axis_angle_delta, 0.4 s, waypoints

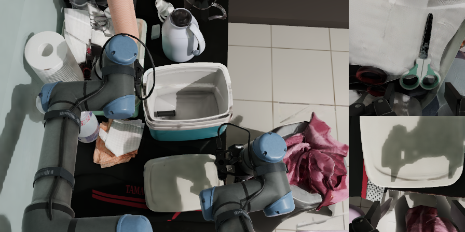R 447 -174 77, -2 21 -98, 99 14 0, 88. L 667 250 178, 5 38 -93, -97 -18 -13, 66. Camera 146 -20 1382, 35 2 -94, 6 -100 0

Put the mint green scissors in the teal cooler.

right position: 0.0 0.0 0.0; rotation: -0.10 0.75 0.65 0.1
left position: 0.0 0.5 -1.7; rotation: 0.75 -0.38 -0.55 0.1; gripper: 6.2
